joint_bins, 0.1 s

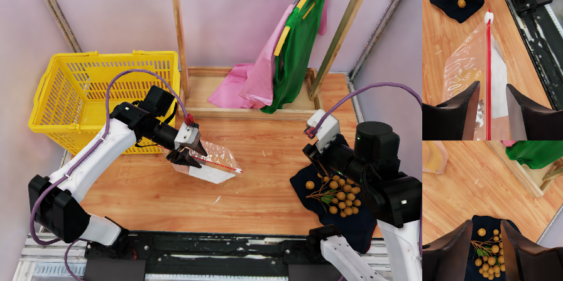R joints 15 44 76 -64 -13 -32, 188 -234 333, 73 43 -52, 65 -68 34, 35. L joints -29 82 77 -61 61 70, 195 46 250, -26 -86 -44, -94 32 -8, 35. Camera -167 0 971, 51 3 -86, 3 -100 -1

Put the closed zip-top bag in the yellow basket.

128 128 128 128 128 128 102 128 128 125 131 128 127 100
